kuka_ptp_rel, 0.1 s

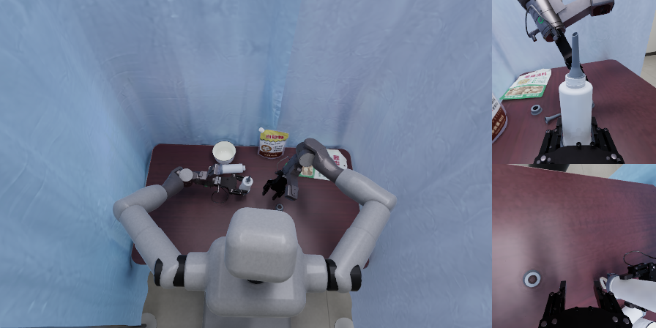R joints 82 39 -99 -79 15 -51 67, 369 -75 119, -34 47 -82, 20 88 42, 44. L joints -66 41 109 -69 -70 -39 -55, 408 32 117, -9 -98 -15, -99 10 -8, 43. Camera -124 41 1285, 48 -1 -88, 2 -100 2

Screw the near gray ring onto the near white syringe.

R: PTP_REL {A1 0.32, A2 -0.84, A3 0.00, A4 -1.97, A5 -5.55, A6 -3.43, A7 0.51}
R: GRIP(45.2)
L: GRIP(0.0)
